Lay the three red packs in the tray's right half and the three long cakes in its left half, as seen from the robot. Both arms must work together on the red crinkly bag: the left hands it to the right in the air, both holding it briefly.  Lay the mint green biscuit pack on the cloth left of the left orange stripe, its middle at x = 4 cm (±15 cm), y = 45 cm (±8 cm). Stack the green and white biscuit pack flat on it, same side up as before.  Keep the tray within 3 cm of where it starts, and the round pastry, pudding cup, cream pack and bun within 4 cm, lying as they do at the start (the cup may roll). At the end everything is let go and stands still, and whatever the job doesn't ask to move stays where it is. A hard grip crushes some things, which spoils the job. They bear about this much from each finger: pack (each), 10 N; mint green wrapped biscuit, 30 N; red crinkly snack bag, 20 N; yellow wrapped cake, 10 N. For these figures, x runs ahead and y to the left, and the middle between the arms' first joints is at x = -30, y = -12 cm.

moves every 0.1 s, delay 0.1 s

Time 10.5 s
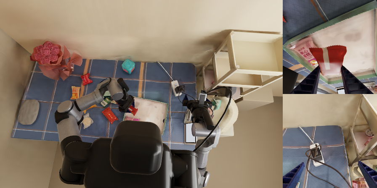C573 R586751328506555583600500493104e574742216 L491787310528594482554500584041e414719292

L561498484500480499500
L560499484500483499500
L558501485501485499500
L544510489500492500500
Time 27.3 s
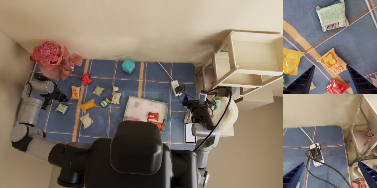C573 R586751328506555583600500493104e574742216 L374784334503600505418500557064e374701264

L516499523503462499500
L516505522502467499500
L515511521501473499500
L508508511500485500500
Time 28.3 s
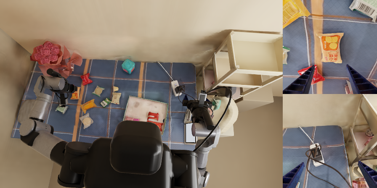C573 R586751328506555583600500493104e574742216 L381788345500599511400500499064e380707271

L499542500499496500500
L498536503
L499525503500500500495
L500516501500500500495
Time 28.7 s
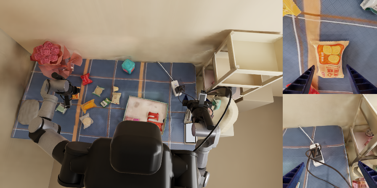C573 R586751328506555583600500493104e574742216 L381803346499599511400500495063e385713273

L499507501500500500494
L500503500500500500494
L500500500500500500495
hold
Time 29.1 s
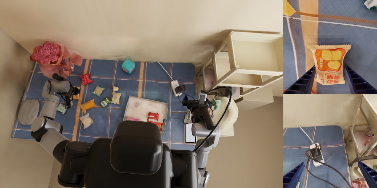C573 R586751328506555583600500493104e574742216 L381805347499599511400500496057e386714274

hold
L500501499500500500507
L500479500
L500457500500502500500
L520451499501513500500
L541459492500523500500
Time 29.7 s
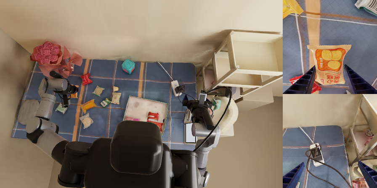C573 R586751328506555583600500493104e574742216 L382794346500599511400500499057e383710272

L559477488500529500500
L565491488500530500500
L570500484499532500500e510515505
L570499487500533499500e514517509
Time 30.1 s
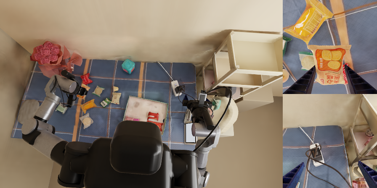C573 R586751328506555583600500493104e574742216 L405786342503600509408500538057e381708272

L571498488501534499500
L569498488501535500500
L570499486500536500500
L569499487500535500500
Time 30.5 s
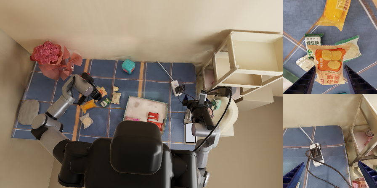C573 R586751328506555583600500493104e574742216 L434786337508600506438500578057e389714278

L569498487500534499500
L568498487501534499500e539511523
L567499487501532500500e544510522
L568499487500530500500
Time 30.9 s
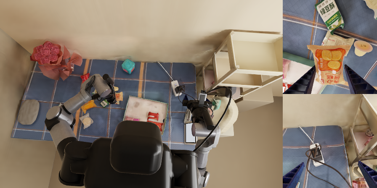C573 R586751328506555583600500493104e574742216 L462786332511599502483500599057e403718287

L567500488500527500500
L565503488500525500500
L550512490500515501500
L536519494501505501500
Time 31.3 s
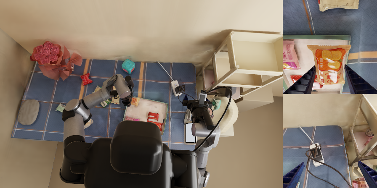C573 R586751328506555583600500493104e574742216 L489787327511599498520500598057e422720295

L517525497
L505527499
L498528501
L499527499
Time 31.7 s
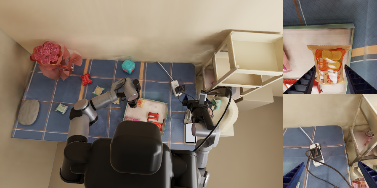C573 R586751328506555583600500493104e574742216 L496797326510599498523499597057e431722295

L499519499
L499514499
L500507500500500500514
L500503499499500500507
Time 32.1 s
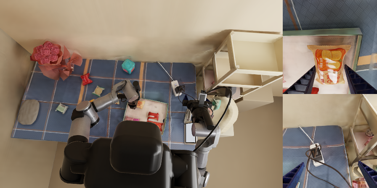C573 R586751328506555583600500493104e574742216 L496804326510599498522500597059e432724293

hold
hold
hold
hold
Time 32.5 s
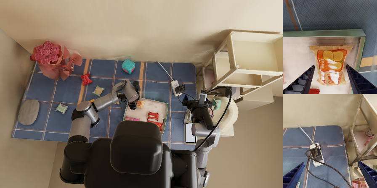C573 R586751328506555583600500493104e574742216 L495805326510599497522500597064e432724293

L499477500
L498454500501499500500
L477452503502494500500
L455463500501491501500
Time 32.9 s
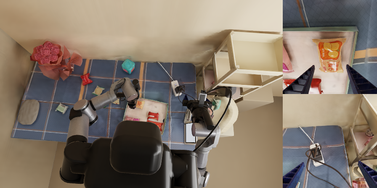C573 R586751328506555583600500493104e574742216 L493793326510599498520500598064e427722294

L438480499500487502500
L437490498500486502500
L432495497500485503500
L434495497500485502500
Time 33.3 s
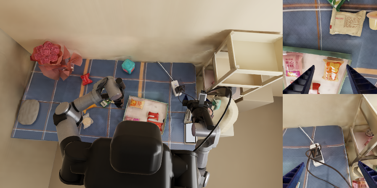C573 R586751328506555583600500493104e574742216 L469785325507600500501500600064e407718290

L434495497500484502500
L433495498500484503500
L433495498499485503500
L433495498499484502500
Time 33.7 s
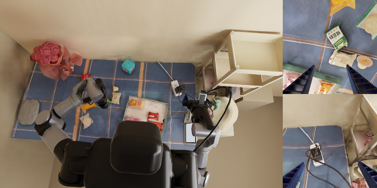C573 R586751328506555583600500493104e574742216 L441783324503600501479500598064e389712279

L434496499500485502500
L435498498499487502500
L449506498499491502500
L462514499500493502500
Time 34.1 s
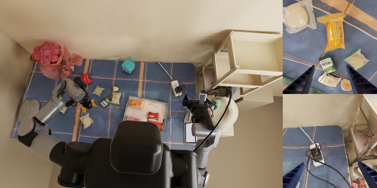C573 R586751328506555583600500493104e574742216 L416782323501600501461500592064e378704268

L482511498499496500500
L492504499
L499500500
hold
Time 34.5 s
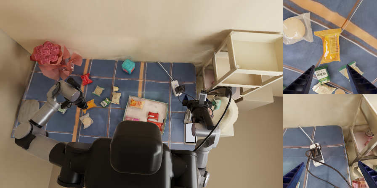C573 R586751328506555583600500493104e574742216 L409785323500600500456500590064e376704265

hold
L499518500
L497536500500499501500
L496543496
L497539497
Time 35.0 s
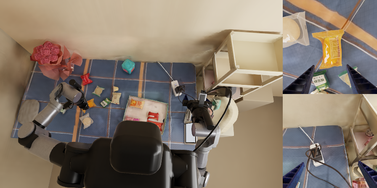C573 R586751328506555583600500493104e574742216 L408793323500600501456500590064e377707265

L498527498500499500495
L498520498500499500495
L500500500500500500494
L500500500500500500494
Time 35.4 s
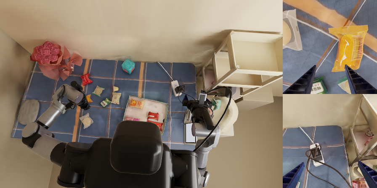C573 R586751328506555583600500493104e574742216 L408798325500600503456498590058e379711265

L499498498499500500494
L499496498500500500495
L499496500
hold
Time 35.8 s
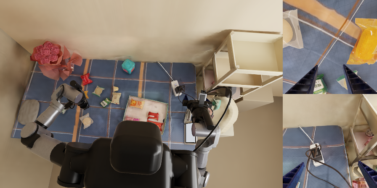C573 R586751328506555583600500493104e574742216 L408797325501600503456498590051e378710265

hold
hold
L493486506500500501514
L487471512500500500514
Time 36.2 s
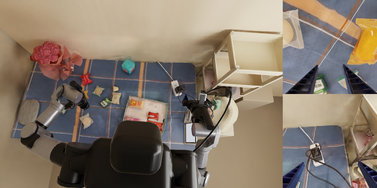C573 R586751328506555583600500493104e574742216 L408796325500600502456498590053e378709265

L476470527500503500508
L467479533498505501500
L470488530498502501500
L477494524499501500500
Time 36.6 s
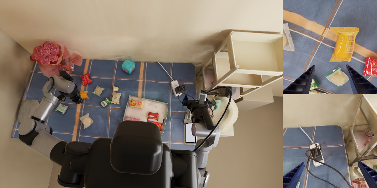C573 R586751328506555583600500493104e574742216 L397786334500600500460499592063e379705271

L489498512
L497499504
hold
hold
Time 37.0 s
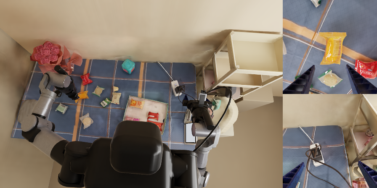C573 R586751328506555583600500493104e574742216 L393785339500600500461500592063e382705275

hold
L500513504500507500500
L499527507500514500500
L498534505500509500500
L498533503
L499526500
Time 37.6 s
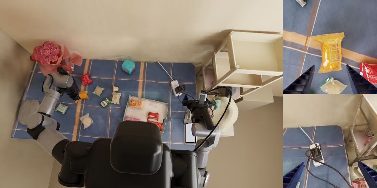C573 R586751328506555583600500493104e574742216 L393796341500600500473500596063e385709277

L499518500
L498512501500500500495
L499509500500500500495
L499505501500500500494
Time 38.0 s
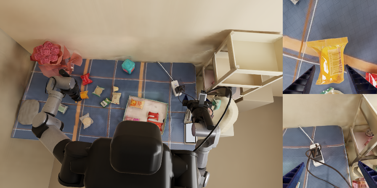C573 R586751328506555583600500493104e574742216 L392803341500600500473500596060e388712278

L500502500500501500494
L500500501500500500494
L500499501500500500494
hold
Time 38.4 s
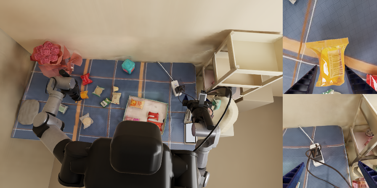C573 R586751328506555583600500493104e574742216 L392804341500600500473500596053e389713279

hold
hold
L500481500500501500495
L500462500500501500508
L514454497501503500500
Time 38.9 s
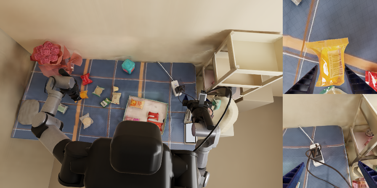C573 R586751328506555583600500493104e574742216 L392799340500600499474501596052e387711278

L531456490501506500500
L549474484500509500500
L557490480500509500500
L562499477500510500500
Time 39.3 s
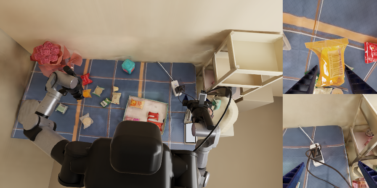C573 R586751328506555583600500493104e574742216 L406784337500600500481500598052e383706276

L561500478500510500500
L562500479500510500500e517517509
L562499480500510500500
L563499479500511499500
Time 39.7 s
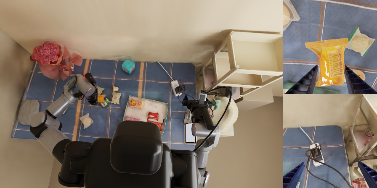C573 R586751328506555583600500493104e574742216 L431785328499600499494501600052e388711279

L561499479501511499500
L561499479501510500500
L562499479500510500500e535505522
L561499480500509500500e538501523
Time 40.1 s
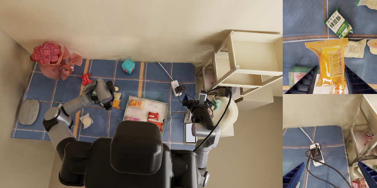C573 R586751328506555583600500493104e574742216 L457785320500600500509500600052e401718286

L560499480500509500500
L559502480500508500500
L558504481500507500500
L544512485500504500500e537499510
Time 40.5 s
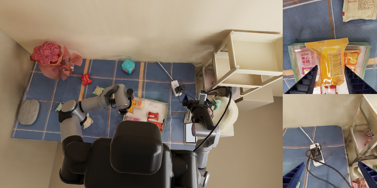C573 R586751328506555583600500493104e574742216 L483785312500600500521500598052e417720293

L531518490e526497507
L512525496
L504528499
L498528500
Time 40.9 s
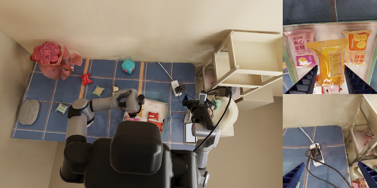C573 R586751328506555583600500493104e574742216 L494793309500600500523500597052e428721295

L499526498
L499519499
L499514498
L500507499500500500514
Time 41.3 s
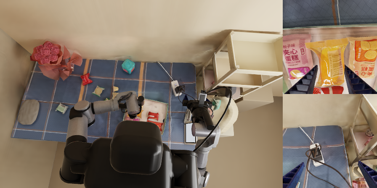C573 R586751328506555583600500493104e574742216 L493802309500600500523500597052e428724293

L499503499500500500507
hold
hold
hold
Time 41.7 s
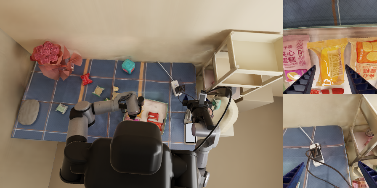C573 R586751328506555583600500493104e574742216 L493803309500600500523500597059e428724293

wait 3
L498480501
L496459503500499500500
L481458518501486498505
L463469528500474496505
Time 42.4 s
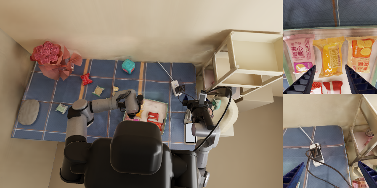C573 R586751328506555583600500493104e574742216 L491793310500600500519500598060e424721294

L450484533500468495500
L450492533501466494500
L449496532501463494500
L449496533502461494500
